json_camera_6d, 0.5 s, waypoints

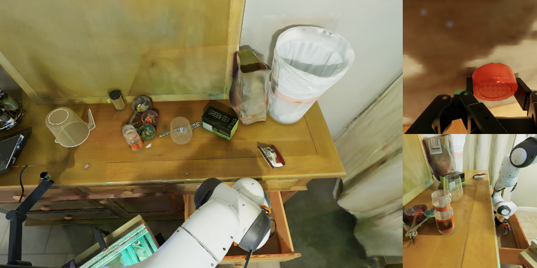R 167 419 1237, -14 -4 99, -98 -11 -15, 52. Camera 820, -1 -52 -85
{"arm": {"position": [0.167, 0.419, 1.237], "rotation": [-0.114, 0.993, 0.023, -0.983, -0.110, -0.147], "gripper": 0.052}}

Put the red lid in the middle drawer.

{"arm": {"position": [0.168, 0.420, 1.222], "rotation": [-0.117, 0.993, 0.023, -0.982, -0.112, -0.150], "gripper": 0.075}}
